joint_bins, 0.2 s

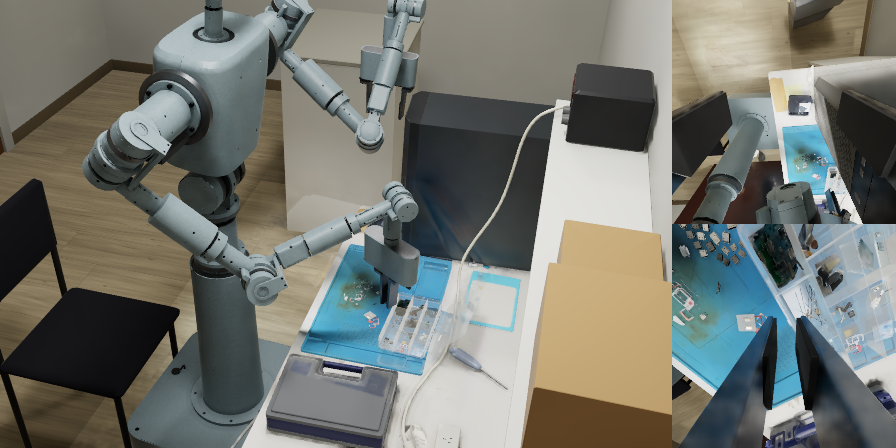R joints 143 -102 -123 -64 17 109 -23, 444 -29 71, 0 -1 -100, 87 -49 0, 14. L joints 27 103 48 120 -103 138 -1, 267 484 313, -3 -2 -100, 100 -3 -3, 88. Camera 836 -1473 1315, -28 77 -56, 94 34 0

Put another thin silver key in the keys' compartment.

114 112 134 128 104 124 193 39 128 128 128 128 128 128 128 254
